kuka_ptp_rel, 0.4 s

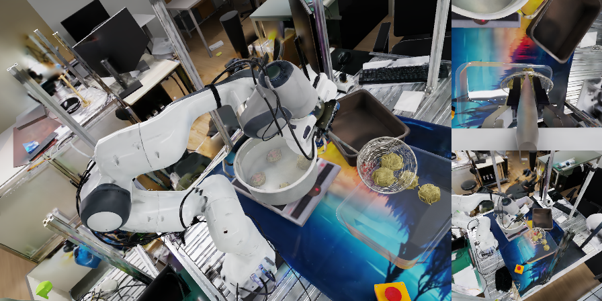R joints -26 -50 1 -154 16 123 97, 355 -116 398, 41 5 -91, 90 10 41, 12. Camera -93 -518 1006, 26 70 -66, 69 -62 -38

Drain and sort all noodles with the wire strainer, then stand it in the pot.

PTP_REL {A1 0.71, A2 5.43, A3 -21.81, A4 4.04, A5 5.92, A6 -6.39, A7 -15.18}
GRIP(0.0)
